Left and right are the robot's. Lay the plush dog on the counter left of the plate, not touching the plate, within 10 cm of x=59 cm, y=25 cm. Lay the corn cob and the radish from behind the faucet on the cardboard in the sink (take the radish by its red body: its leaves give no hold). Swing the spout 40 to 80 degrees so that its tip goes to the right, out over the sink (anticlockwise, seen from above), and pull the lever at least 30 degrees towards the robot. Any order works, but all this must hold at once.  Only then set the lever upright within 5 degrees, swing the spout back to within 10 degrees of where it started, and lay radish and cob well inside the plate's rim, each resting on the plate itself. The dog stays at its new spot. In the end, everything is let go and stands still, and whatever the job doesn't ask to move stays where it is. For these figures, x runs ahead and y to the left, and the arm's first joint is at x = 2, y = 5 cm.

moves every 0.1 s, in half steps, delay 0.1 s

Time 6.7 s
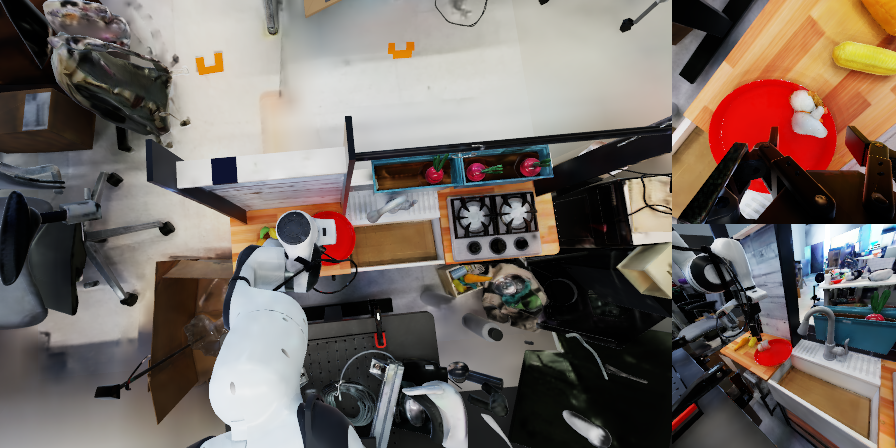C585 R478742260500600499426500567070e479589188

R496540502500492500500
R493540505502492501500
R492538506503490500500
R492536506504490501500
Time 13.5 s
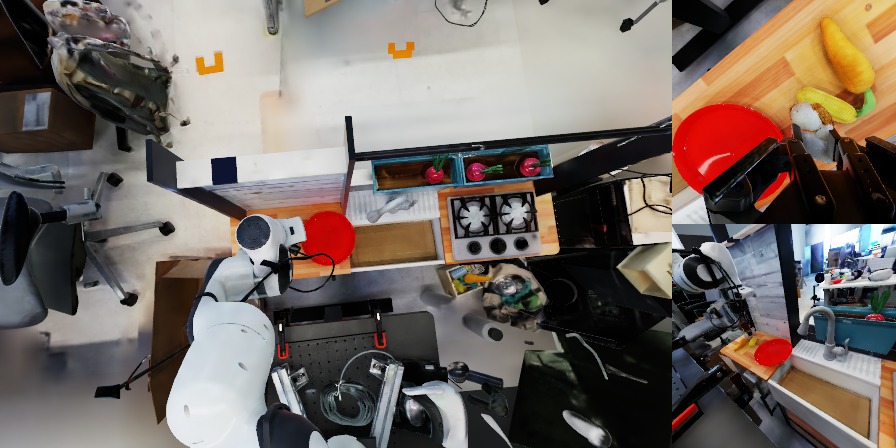C585 R456739257501600500412501548028e470587183

R420496489500484503490
R409496489500482503490
R422498493500486503490
R419502493500486503490
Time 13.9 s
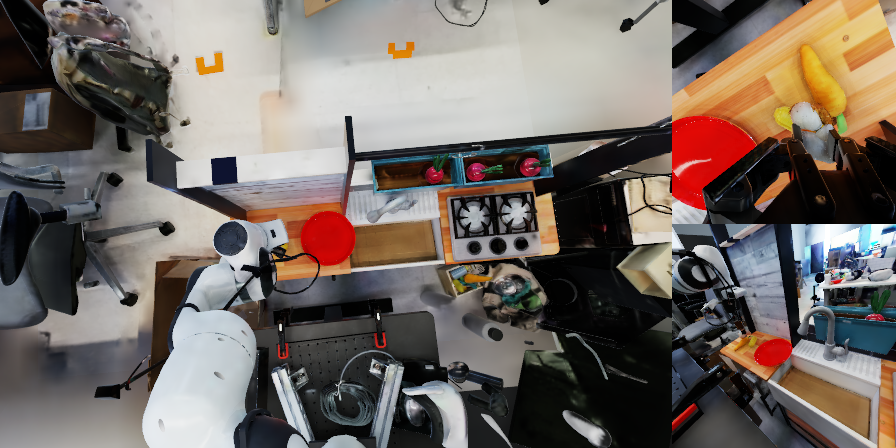C585 R447739255501600500409501542028e466587181

R416506493500484503490
R407508494499482502490
R422510496499486502490
R423530500500486503490
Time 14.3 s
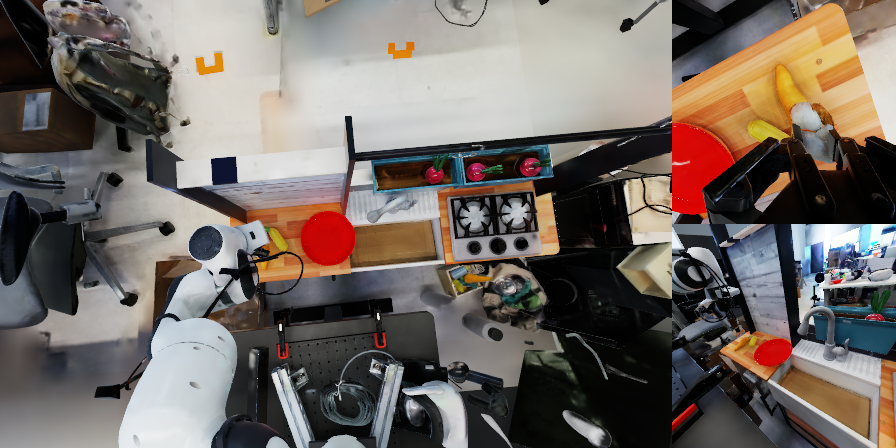C585 R435738252501600500406501534028e462588179

R429546502500486503490
R434558503500488503490
R451550505500492503490
R467552508
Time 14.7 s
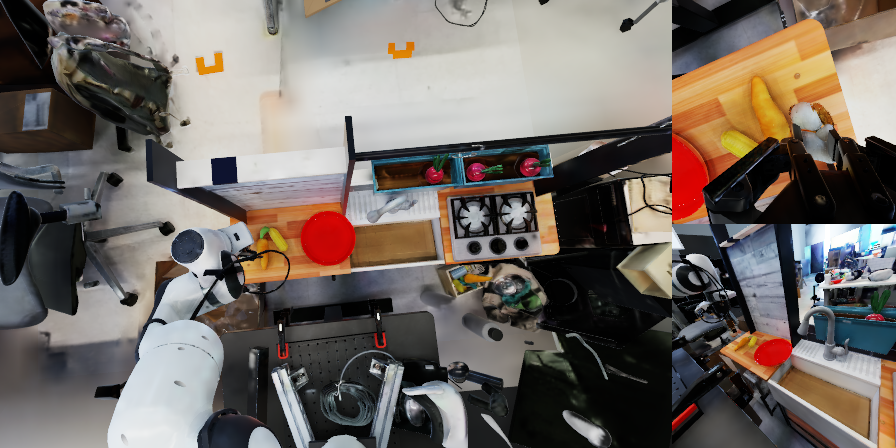C585 R425743251501600500404502527028e458593179

R480548511
R485546514
R488544514
R488540514
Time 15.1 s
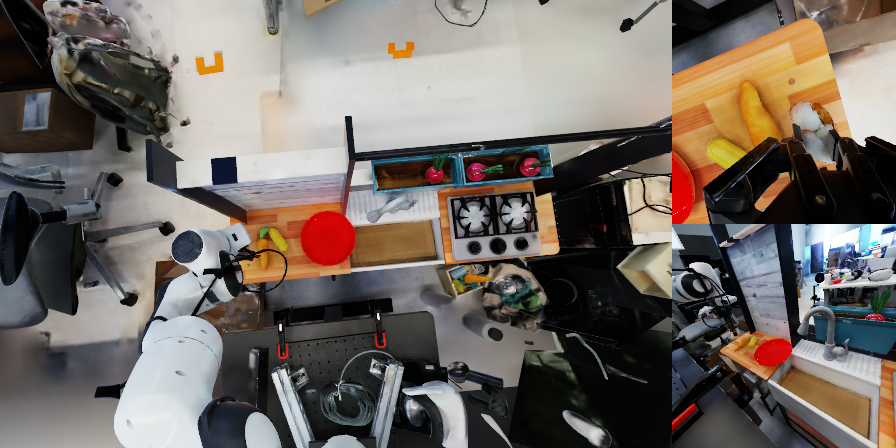C585 R424747251502600499404502526028e456598180

R488530514
R487528515
R485526514
R487528512
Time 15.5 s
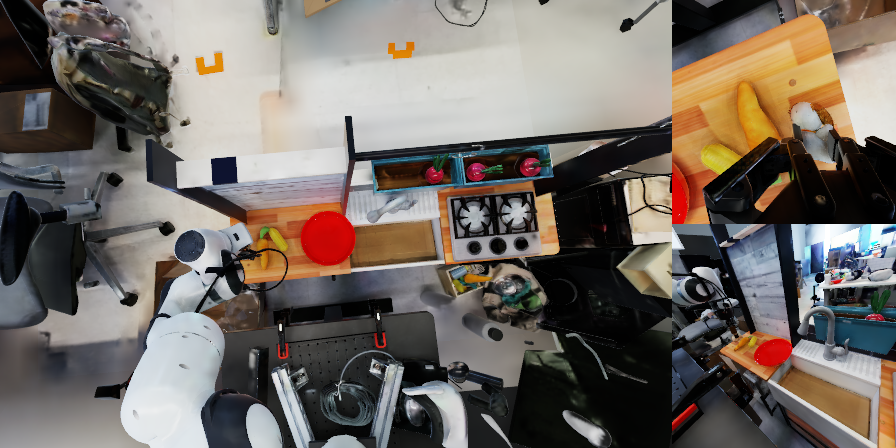C585 R424751251503600499404503526028e456601181

R487530512
R487524512
R487518512502500507490
R487514512502500507490
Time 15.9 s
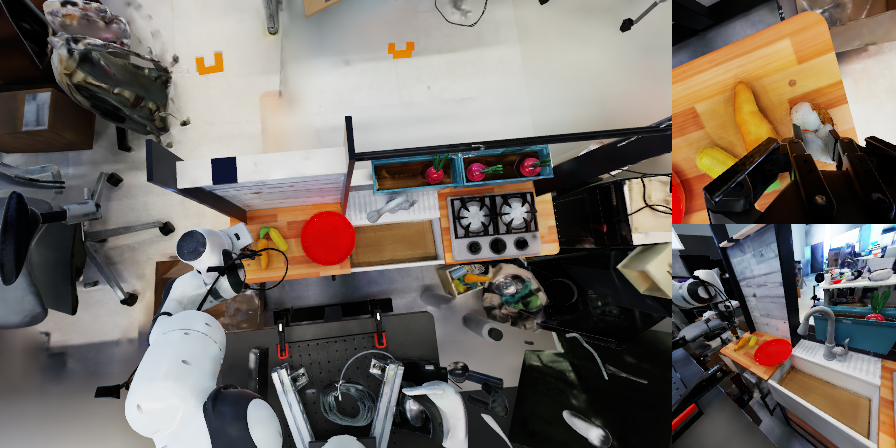C585 R424754251503600499404503526028e456603181

R488510511502500507490
R486510509502500507490
R486510509502500507490
R489510509
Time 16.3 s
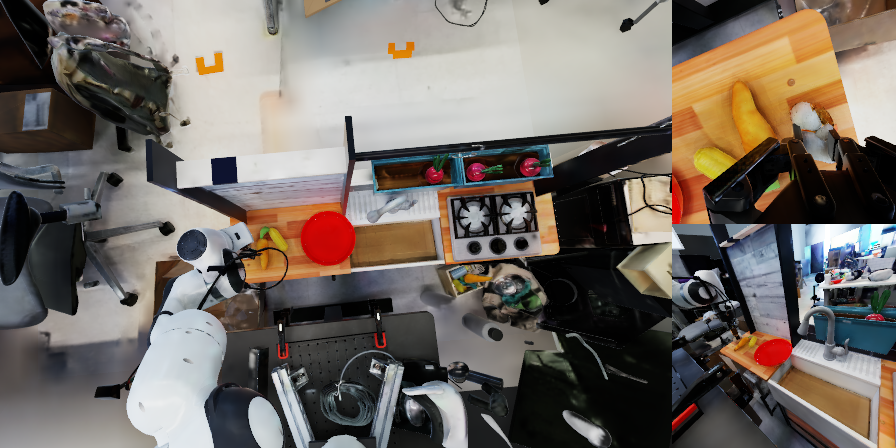C585 R424754252502600499404503526028e456604181

R493508508
R496506505
hold
hold
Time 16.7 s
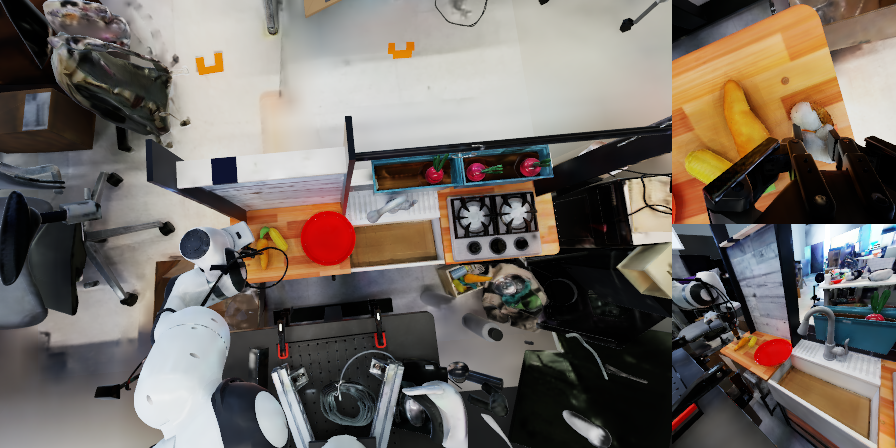C585 R423755253500600500404500527028e457605182

hold
hold
hold
hold
